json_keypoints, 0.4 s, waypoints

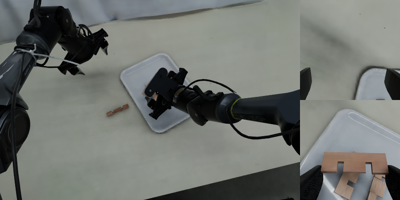R 390 -40 63, 62 38 -69, 70 -66 26, 74. L 491 145 106, 19 -16 -97, 54 -80 24, 85. Camera 78 21 653, 42 -6 -90, -13 -99 0
{"right": {"points": [315.8, -85.4, 145.2, 357.2, -9.1, 50.1, 422.7, -71.1, 74.9]}, "left": {"points": [467.2, 164.2, 222.6, 519.1, 103.1, 119.0, 462.1, 187.6, 93.8]}}

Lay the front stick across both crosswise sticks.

{"right": {"points": [330.2, -96.4, 113.4, 398.8, -23.5, 35.3, 431.3, -99.3, 36.7]}, "left": {"points": [467.1, 164.2, 222.6, 519.3, 102.9, 119.1, 461.8, 187.8, 93.8]}}
